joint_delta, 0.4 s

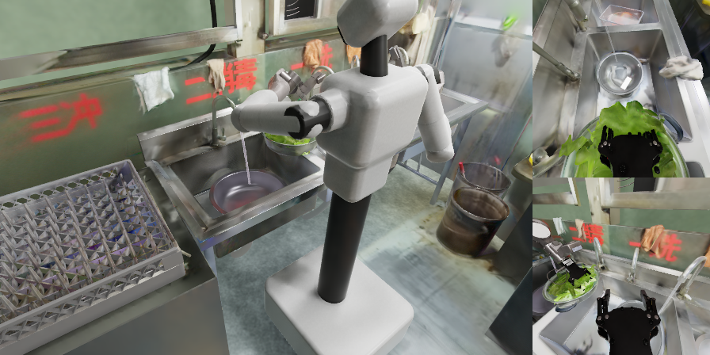R joints -19 24 59 -115 17 32 70, 367 -440 247, 89 37 -26, 39 -92 2, 70. L joints -69 0 79 -67 -34 44 -40, 436 -221 110, 1 -64 -77, -100 2 -2, 53. Camera -527 719 768, 65 -46 -60, -57 -82 0

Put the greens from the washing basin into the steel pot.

L507506503498504496503471
